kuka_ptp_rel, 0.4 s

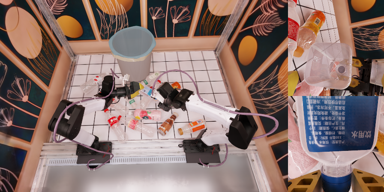R joints 49 74 52 -42 9 -13, 225 -100 132, 41 21 -89, 80 -55 24, 29. L joints -24 87 35 31 52 -58, 286 35 176, 22 -95 -23, -20 -27 94, 98. Camera -188 -1 952, 49 1 -87, -2 -100 -3

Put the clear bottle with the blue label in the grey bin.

R: PTP_REL {A1 0.14, A2 0.05, A3 0.12, A4 0.07, A5 0.20, A6 0.30}
R: GRIP(0.0)
L: PTP_REL {A1 0.12, A2 -0.03, A3 0.07, A4 -0.52, A5 0.09, A6 0.06}
